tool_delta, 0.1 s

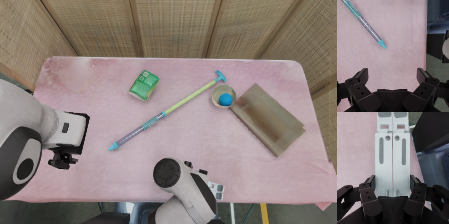R 73 784 4, 24 97 -6, -27 0 -96, 57. L -268 561 109, 0 100 -1, -7 -1 -100, 85. Camera 856, 0 94 35, 100 0 0

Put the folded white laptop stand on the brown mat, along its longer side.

R506492501500500501460
